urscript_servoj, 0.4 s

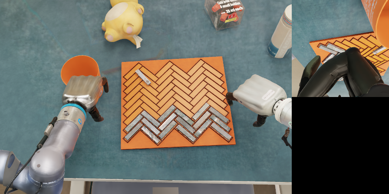R joints 36 -70 5 -104 -73 42 -35, 333 -188 81, -28 27 -92, 69 72 0, 70, tips -38 86 122, -51 143 130, -52 80 88, -62 79 67, -76 79 55. L joints -29 -93 -25 -125 28 82 73, 340 175 106, 1 -45 -89, 100 -8 6, 71, tips 23 83 127, 39 142 134, 41 76 89, 54 80 72, 68 78 57. Camera -3 -3 862, 44 8 -90, 5 -100 -6
servoj([0.6304, -1.2163, 0.0800, -1.8113, -1.2727, 0.7267, -0.6166]) # right
rq_move(82) # right
set_thumb([-0.038, 0.086, 0.122]) # right
set_index([-0.051, 0.143, 0.130]) # right
set_middle([-0.052, 0.080, 0.088]) # right
set_ring([-0.062, 0.079, 0.067]) # right
set_little([-0.076, 0.079, 0.055]) # right
servoj([-0.5036, -1.6151, -0.4278, -2.1843, 0.4945, 1.4302, 1.2766]) # left
rq_move(80) # left
set_thumb([0.023, 0.083, 0.127]) # left
set_index([0.039, 0.142, 0.134]) # left
set_middle([0.041, 0.076, 0.089]) # left
set_ring([0.054, 0.080, 0.072]) # left
set_little([0.068, 0.078, 0.057]) # left

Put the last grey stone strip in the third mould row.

servoj([0.4586, -1.1249, 0.0162, -1.8672, -1.3861, 0.8532, -0.6106]) # right
rq_move(68) # right
set_thumb([-0.038, 0.086, 0.121]) # right
set_index([-0.051, 0.142, 0.131]) # right
servoj([-0.8338, -2.1014, -0.8460, -1.7143, 0.3517, 1.7382, 1.2357]) # left
rq_move(66) # left
set_thumb([0.023, 0.084, 0.126]) # left
